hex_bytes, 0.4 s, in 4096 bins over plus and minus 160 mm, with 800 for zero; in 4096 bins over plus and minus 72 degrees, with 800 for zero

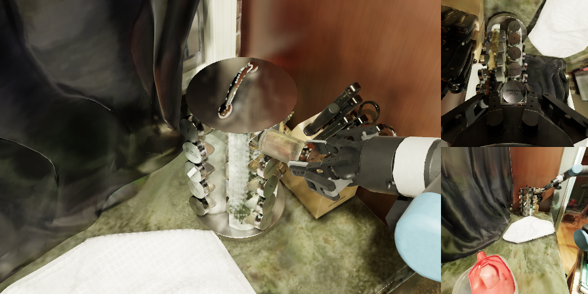R 126 579 439, -68 53 51, -60 -1 -80, 41. Camera 890, -1 78 62, 100 1 0

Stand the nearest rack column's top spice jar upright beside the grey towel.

7DE8CE6867FC8D8802FEA
